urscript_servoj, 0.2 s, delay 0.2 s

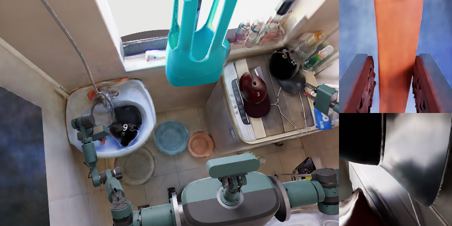R joints 136 -46 97 105 61 -69 -107, 449 -579 955, 77 30 -56, -50 -26 -82, 60. L joints -143 -72 89 -77 -28 113 -6, 414 552 722, -17 -19 -97, 14 -98 17, 17. Camera 158 193 2127, 24 -4 -97, -17 -99 0
servoj([2.3814, -0.8109, 1.6867, 1.8280, 1.0620, -1.2006, -1.8748]) # right
rq_move(78) # right
servoj([-2.4977, -1.2516, 1.5578, -1.3476, -0.4831, 1.9738, -0.1061]) # left
rq_move(206) # left

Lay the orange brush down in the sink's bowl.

servoj([-2.4931, -1.2559, 1.5654, -1.3311, -0.4779, 1.9550, -0.1030]) # left
rq_move(255) # left
